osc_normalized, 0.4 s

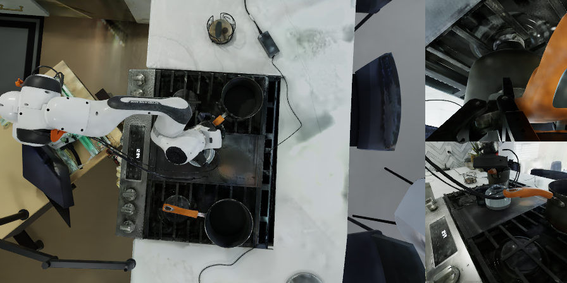R 551 -473 162, 58 6 -81, -9 100 1, 26. Camera 447 -565 1469, 2 3 -100, 78 -62 0

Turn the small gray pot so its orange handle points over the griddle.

[-0.035, -0.002, 0.060, 0.003, -0.007, -0.002, -0.42]
